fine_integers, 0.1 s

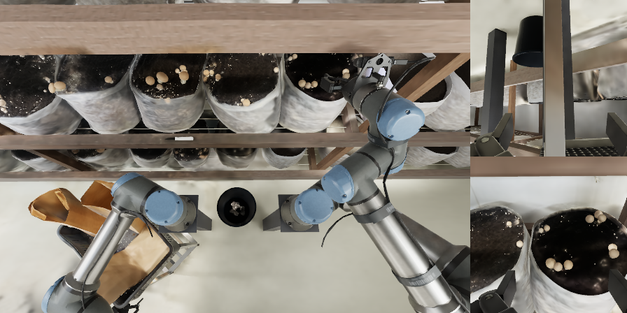R 370 -316 1382, 85 2 -53, 2 -100 0, 88. L -375 554 544, 68 -60 -43, 66 75 0, 87. Camera -103 13 1931, 35 0 -94, -1 -100 0
37025,-31618,138242,-27407,-226,-15098,8758,-37519,55446,54448,7235,19139,-4536,8718

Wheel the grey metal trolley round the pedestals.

37025,-31617,138243,-27407,-226,-15097,8760,-35209,52515,52335,6937,18326,-4762,8760
